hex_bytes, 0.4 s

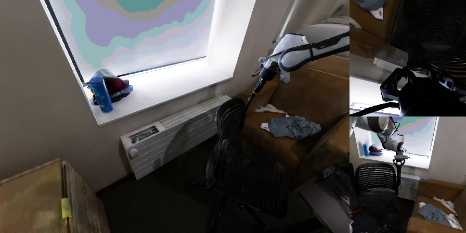R 520 466 779, -15 98 9, -54 0 -84, 51. Camera 570, 1 66 76, 100 -2 0

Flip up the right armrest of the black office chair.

75C7FE8977FF9207F3E04
